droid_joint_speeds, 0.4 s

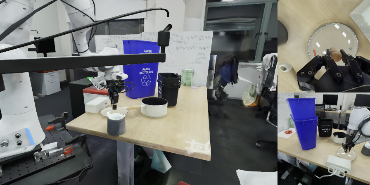R joints -7 17 13 -142 -11 158 29, 471 64 57, 1 0 -100, 26 97 0, 37. Camera -32 -777 434, 61 74 -29, 77 -64 1

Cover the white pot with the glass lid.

[-0.04, 0.01, -0.06, 0.56, 0.03, -0.47, -0.16, 1.00]
